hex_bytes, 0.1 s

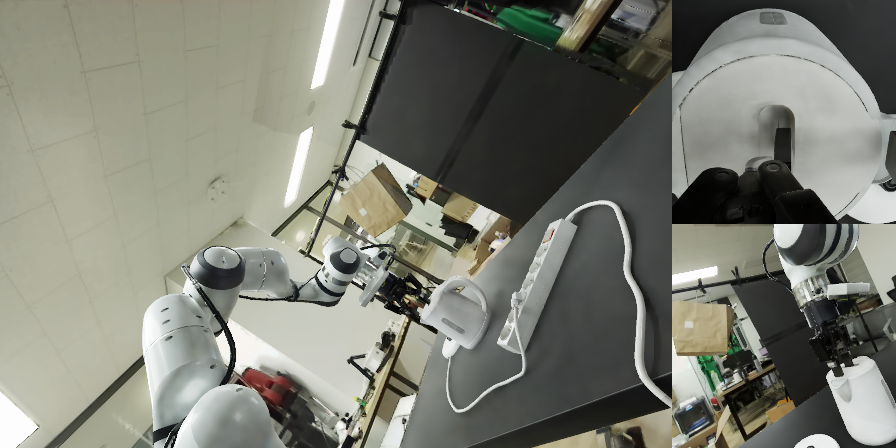R 225 171 1054, -7 100 5, -76 -8 65, 54. Camera 345, 29 -17 94, 51 86 0

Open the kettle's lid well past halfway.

800800800800800800645
